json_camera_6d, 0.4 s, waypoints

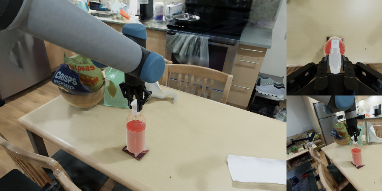R -31 39 807, -1 84 54, 83 31 -46, 29. Camera 719, 1 -84 -54
{"arm": {"position": [-0.031, 0.039, 0.807], "rotation": [0.554, -0.446, 0.704, 0.833, 0.309, -0.459], "gripper": 0.029}}

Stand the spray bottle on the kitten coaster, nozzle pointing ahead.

{"arm": {"position": [-0.031, 0.048, 0.813], "rotation": [0.554, -0.445, 0.704, 0.833, 0.309, -0.460], "gripper": 0.062}}
